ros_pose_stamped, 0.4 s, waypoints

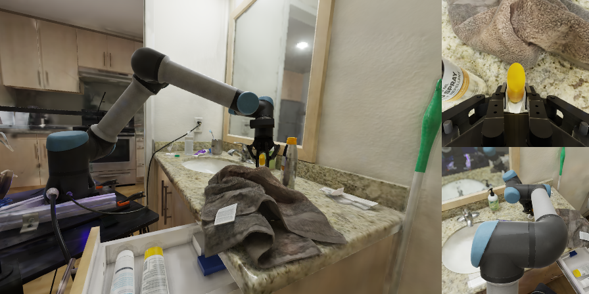R 561 444 83, 24 -46 -86, -95 -30 -10, 21. Camera 831 -197 234, -59 80 -13, 80 60 5
pose: {position: {x: 0.5606, y: 0.4440, z: 0.0827}, orientation: {x: 0.770, y: -0.579, z: 0.241, w: 0.117}}
gripper: {position: 0.0213}

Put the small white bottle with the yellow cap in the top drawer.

pose: {position: {x: 0.5223, y: 0.3362, z: 0.1864}, orientation: {x: 0.849, y: -0.516, z: 0.110, w: -0.022}}
gripper: {position: 0.0000}
